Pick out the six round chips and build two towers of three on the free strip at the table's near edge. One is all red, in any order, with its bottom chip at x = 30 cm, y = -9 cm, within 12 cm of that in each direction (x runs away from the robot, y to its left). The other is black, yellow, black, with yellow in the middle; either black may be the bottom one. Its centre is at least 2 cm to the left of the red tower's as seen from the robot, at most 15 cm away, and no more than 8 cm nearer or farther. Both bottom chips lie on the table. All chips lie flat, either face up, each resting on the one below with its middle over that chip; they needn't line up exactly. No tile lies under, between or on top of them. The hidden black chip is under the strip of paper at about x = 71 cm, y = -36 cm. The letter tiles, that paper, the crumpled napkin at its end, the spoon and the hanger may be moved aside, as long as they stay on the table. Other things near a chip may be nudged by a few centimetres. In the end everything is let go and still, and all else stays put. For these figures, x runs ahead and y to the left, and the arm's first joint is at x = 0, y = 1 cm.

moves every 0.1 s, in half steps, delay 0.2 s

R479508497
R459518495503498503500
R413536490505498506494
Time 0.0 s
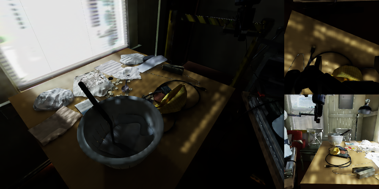C541 R594555389508598483466486407088e676460323

R376552484506498508494
R344568480506498508490
R327576478508496506495
R319582481508496506491
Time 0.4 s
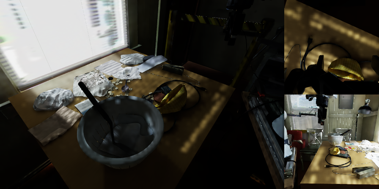C541 R583559387503599486469487406081e671459326

R315582486508498506495
R311580490508498506491
R309578491508498506495
R308578492508498506489
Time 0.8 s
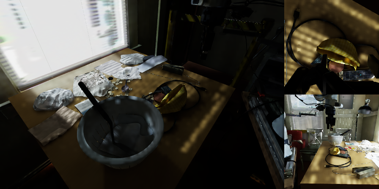C541 R558570383498600491472490404071e654455334

R305580492509498508495
R303580494509496511488
R300580493510496512493
R299576497509496511491
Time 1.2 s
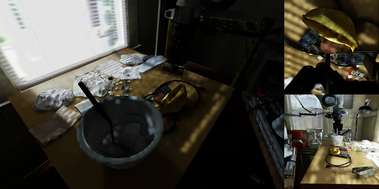C541 R532581380492600495475494403059e630457339

R296574500508498509500
R301566503508500509494
R309560507505500509500
R332552509505500509495
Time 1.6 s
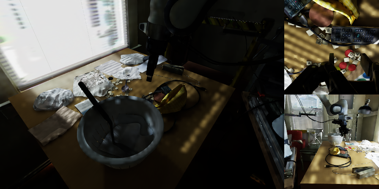C541 R505592379487599500479497402049e608465341

R353542509504500507500
R387530509504500507500
R413520506502502506500
R443508504
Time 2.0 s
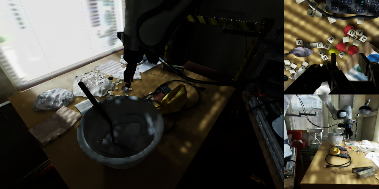C541 R484599379483599503481500402043e592476342

R462500501
R476496499
R483494499
R487496498
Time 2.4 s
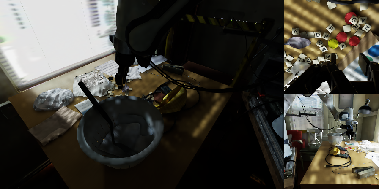C541 R477602380482598504481501402043e587482343

R490496498
R492498496
R496500495
R499500496
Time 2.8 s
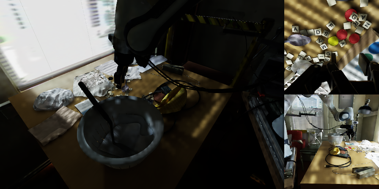C541 R475601380481598505480501402043e586482343

hold
hold
hold
hold
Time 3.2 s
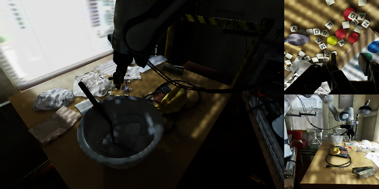C541 R475601380481598504479500402043e586482343

hold
R499512496500484497500
R495524491502470493500
R491544486502448490500
R484560487505432488500
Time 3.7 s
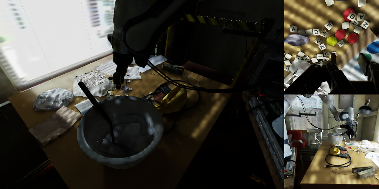C541 R475602379482598503482500402043e585483343

R482570491507420486500
R479574494507416486500
R476574494507414486500
R475572495507414486500
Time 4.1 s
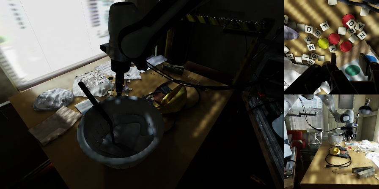C541 R474609374488599500512501401043e582488345

R475566495505420488500
R475560498505424488500
R477546501504440492500
R480534504503452495500
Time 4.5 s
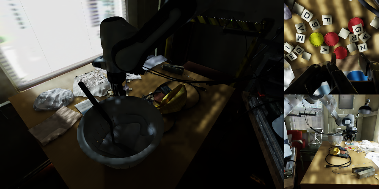C541 R472620371496600499550501413043e576497347

R484520509503468497500
R489508512502480499500
R492500512503488500500
R495498512503490500500
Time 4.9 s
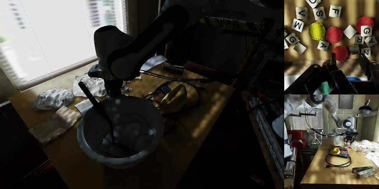C541 R471626370500600499566499425043e573503348

R496498511503492500500
R498498510500492500500
R499500508500494500500
R498502507
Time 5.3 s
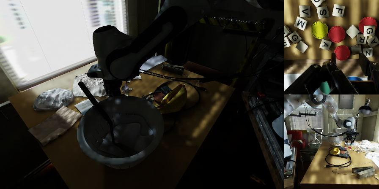C541 R470625370500600500568500427043e573504348

R498502504
hold
hold
hold
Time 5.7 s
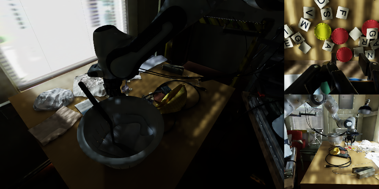C541 R470625372500600500570500428043e573505349

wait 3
R498510501
R496520501
R496526501
R493528501
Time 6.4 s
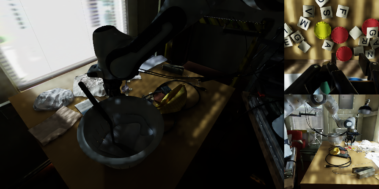C541 R470626371500600500570500429043e573505349

R493524501
R491520502
R493516501
R493514501
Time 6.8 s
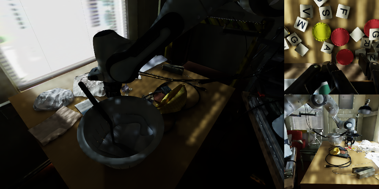C541 R470630371501600499570499429043e572508349

R496514501
R500512500
R500512500
R500510500
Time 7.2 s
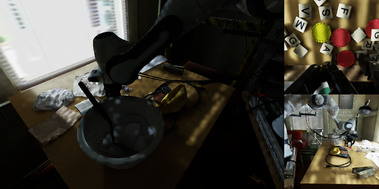C541 R470631371501600499570498429043e571509350

R500510500
R500510500
R500510500
R500510500
R500510500
R500510500
R502510499
R503510500
R504510499
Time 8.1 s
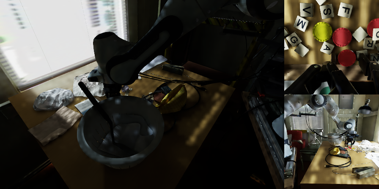C541 R469631371500600499570499429043e571509350

R504510499
R504510499
R504506499501500502460
R504502499501500502460
R506502498500500500460
R510506497502500499471
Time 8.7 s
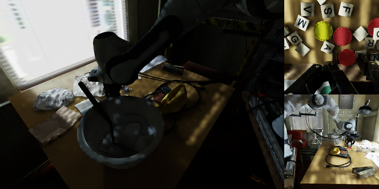C541 R468631371500600500570500429035e571509350

R512506498500500497471
R512506498500500497471
R512506498
R512506498
R512506498
R512506498
R512506498
R512506498
R512506498
R512506498
R512506498
R512484498
R512462498
R519430507500512497490
R527396519500524497490
R562368534500548497490
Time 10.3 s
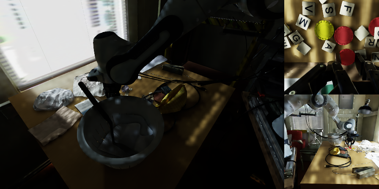C541 R468630371499600500570500429030e572508349

R600352541499568498490
R653378526497574497490
R690410504496572498490
R704438482494574500490
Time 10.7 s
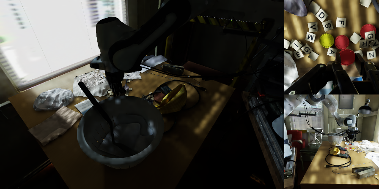C541 R474618377499600502554502416030e577498349

R707454466496578501490
R708456458497584503490
R707452453497588503490
R706448449498588504490
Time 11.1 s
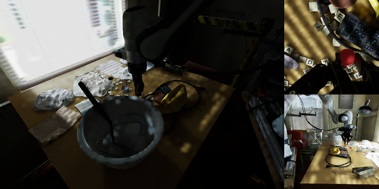C541 R499612379501600501521501402030e590479347

R704446448498586504490
R704444448497584505490
R702446447498582507490
R690456452500584506490
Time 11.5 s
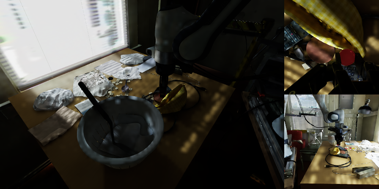C541 R528610374503600501479502402030e606466342

R678468457501588507490
R651510462500564506490
R629546470500540506490
R591572483500520506490
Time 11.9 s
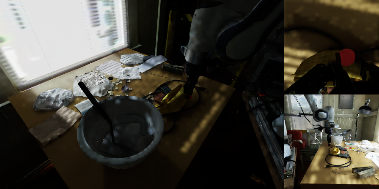C541 R555609368503600501443502418030e625458339

R560586496500512503490
R532576504500510503490
R515566511
R505552512
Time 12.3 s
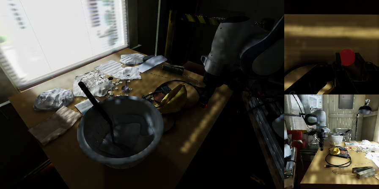C541 R571618364500600500434500425030e626457340

R499540511
R495532512
R490526513
R486518514
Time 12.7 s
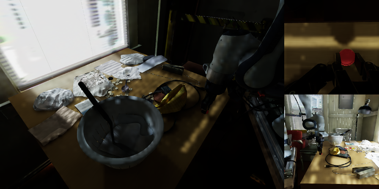C541 R574627364500600500433500426030e616461342

R485510513
R483504511
R483498511
R483496511
